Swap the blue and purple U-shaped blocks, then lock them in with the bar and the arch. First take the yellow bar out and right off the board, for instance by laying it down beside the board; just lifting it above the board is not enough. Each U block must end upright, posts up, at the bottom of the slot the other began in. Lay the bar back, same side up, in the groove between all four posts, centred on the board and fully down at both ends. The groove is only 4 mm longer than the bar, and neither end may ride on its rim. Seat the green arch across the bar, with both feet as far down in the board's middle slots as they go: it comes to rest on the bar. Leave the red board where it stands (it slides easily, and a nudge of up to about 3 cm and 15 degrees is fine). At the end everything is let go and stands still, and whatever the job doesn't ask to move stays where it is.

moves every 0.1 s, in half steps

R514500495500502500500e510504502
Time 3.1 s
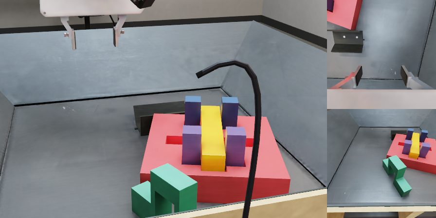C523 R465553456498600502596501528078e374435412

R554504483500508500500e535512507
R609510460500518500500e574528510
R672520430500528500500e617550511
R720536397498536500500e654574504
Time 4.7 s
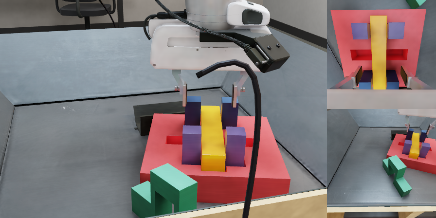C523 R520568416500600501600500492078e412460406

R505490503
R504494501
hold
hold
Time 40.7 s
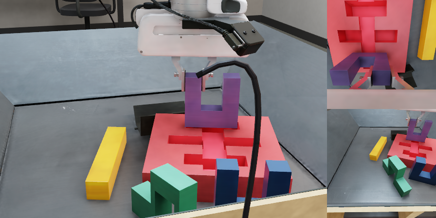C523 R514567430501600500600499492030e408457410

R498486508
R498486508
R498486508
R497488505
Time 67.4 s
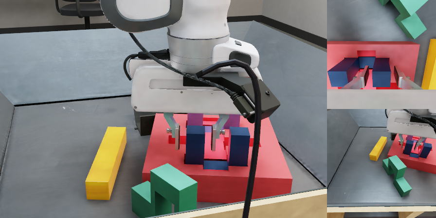C523 R513580398500600500600500493051e412460399

R498492500
R498490500
R498490500
R488482499
R477474500
R477452500
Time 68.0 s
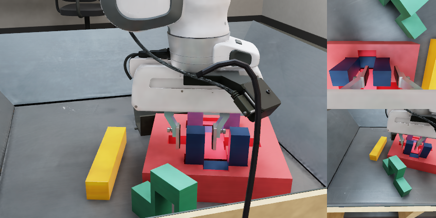C523 R513579398501600500600499493051e412459399

R475434500
R450420510
R425414520
R399438532500498506500
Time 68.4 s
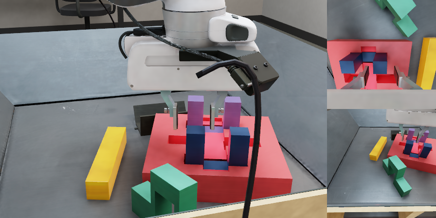C523 R511569399502600500600498493051e407454400

R381466540500498506500
R376492543500498506500
R381520540501498504511
R390538534500498500511
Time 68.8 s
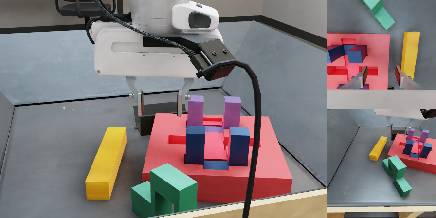C523 R497568405500600500600500494059e398447402

R399546530500498500506
R404552527
R413548527
R422540523
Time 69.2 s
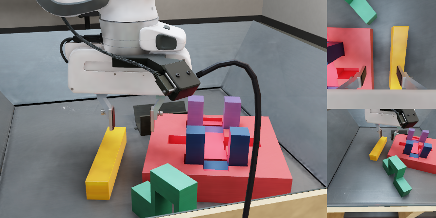C523 R486577409499600500600501495062e396445403

R442522516
R451514512
R458510510
R460510511
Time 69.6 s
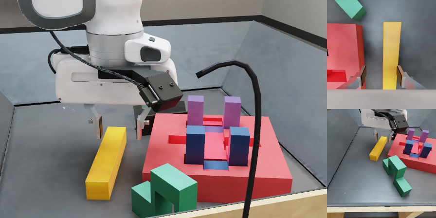C523 R480582410499600500600501495062e396445403

R460510511
R465508510
R469506509
R473508508
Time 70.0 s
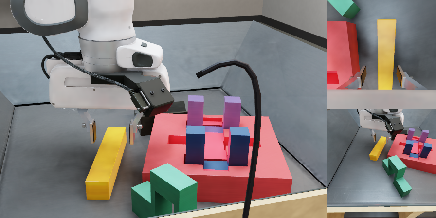C523 R477584411499600500600501495062e396445404

R476510506
R478508505
R482506506
R486504505
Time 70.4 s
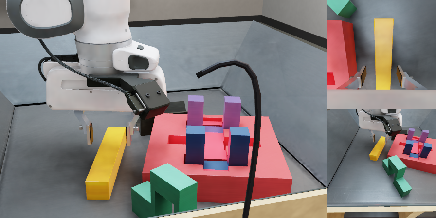C523 R476585412500600500600500495062e396445404

R488504505
R488504505
R489504503
R489506503
R491506504
R491506504
R493506502
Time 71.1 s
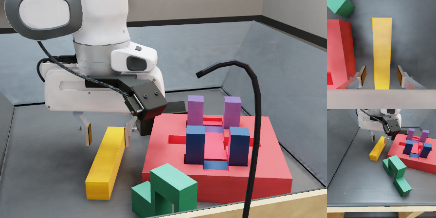C523 R475585412500600500600500495062e396445404

R498504501
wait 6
R502516499
R502528499
R502530499
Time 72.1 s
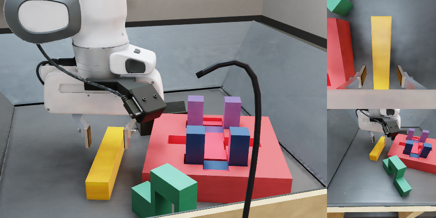C523 R475587412500600500600500495062e397446404

R502532499
R505530497
R507526498
R509522498
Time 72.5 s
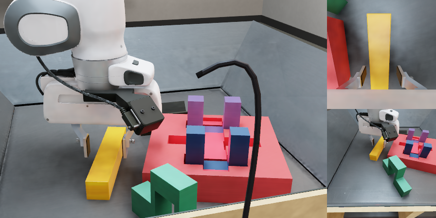C523 R474592413500600500600500495062e400448404

R509520496
R509518496
R511514497
R511508497
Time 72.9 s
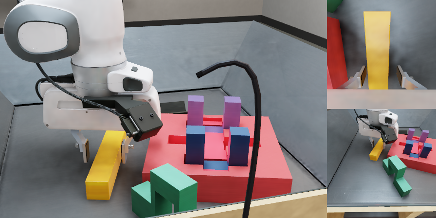C523 R474594413500600500600500495062e401449404

R514504495
R514502495
R514500495
R514500495
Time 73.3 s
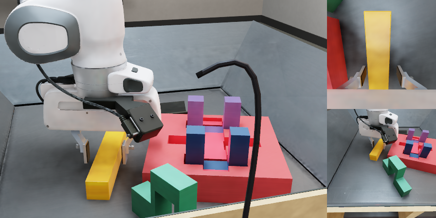C523 R474594413500600500600500495062e402450404

R512502495
R507502496500500500460
R503502497500500502460
R499502498500500502460
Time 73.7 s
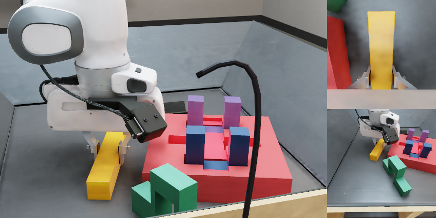C523 R476595412501600500600499494037e402450404

R497500497500500502464
R496500499500500502464
R496500499500500502464
R496504499
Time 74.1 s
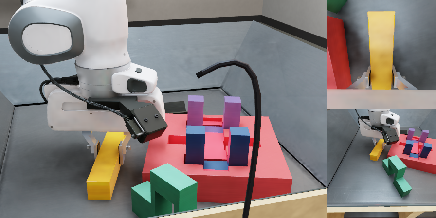C523 R476595412500600500600500494037e402450404

R496506499
R496506499
R496506499
R496506499
R496506499
R496506499
R496506499
R496506499
R496506499
R486494498
R478482497
R480460497
R482438498
R502406499
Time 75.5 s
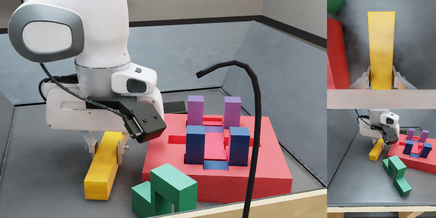C523 R475593412498600500600502494037e401449404

R524376502
R558358507
R584354509
R605366510501500494490
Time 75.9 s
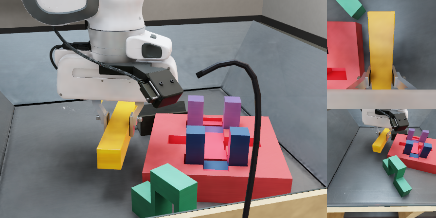C523 R483578412498600499600502494037e396445404

R616380513
R614408513
R610430513
R606452514
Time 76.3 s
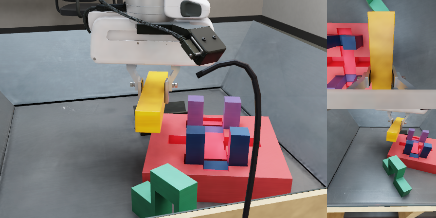C523 R496565412499600499600501493037e396445404

R607474517
R605486516
R599492517504500499490
R574492517
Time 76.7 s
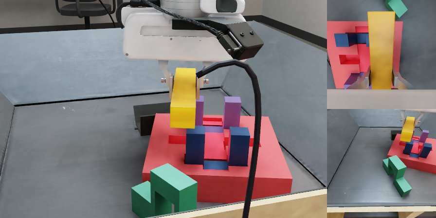C523 R509563412499600498600501493037e404451404

R564492516
R554492516
R549488517
R545486518
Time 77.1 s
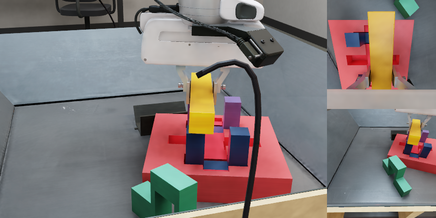C523 R516566412498600498600501492037e410457404

R537484518
R530488518
R525490517
R520494518
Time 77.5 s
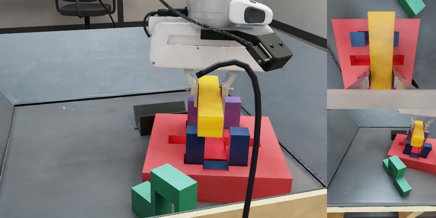C523 R519567412498600499600502492037e412460404

R518492517
R516488517
R516484517503498495490
R514484516
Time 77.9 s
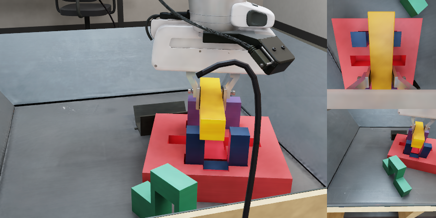C523 R520568412498600499600502492037e413461404

R513484516
R514486516
R514486516
R514488516
R511490515
R507494514
